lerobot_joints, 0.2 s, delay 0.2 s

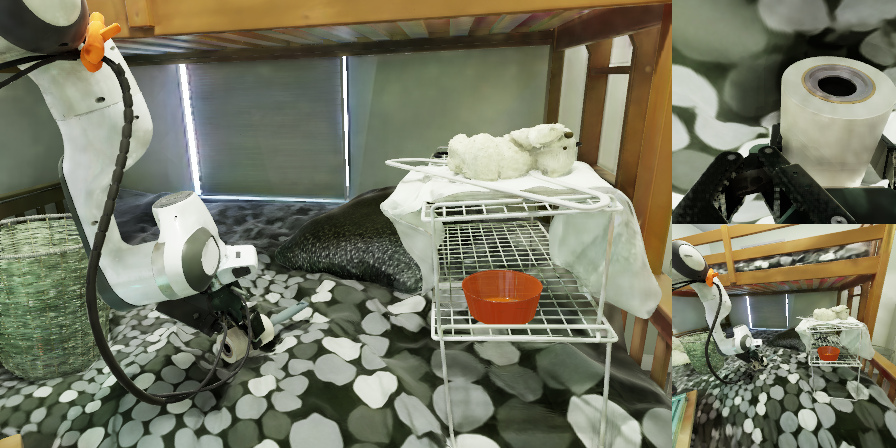R joints 46 37 -14 -129 -18 186 35, 495 326 46, 32 11 -94, -32 95 0, 61. Camera 208 -476 541, 52 80 -30, 83 -55 -5
{"j1.pos": 45.6, "j2.pos": 37.1, "j3.pos": -13.7, "j4.pos": -129.4, "j5.pos": -18.2, "j6.pos": 186.3, "j7.pos": 35.3, "grip.pos": 69}

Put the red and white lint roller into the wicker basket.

{"j1.pos": 43.4, "j2.pos": 12.0, "j3.pos": -9.4, "j4.pos": -136.3, "j5.pos": -16.6, "j6.pos": 167.0, "j7.pos": 31.3, "grip.pos": 23}
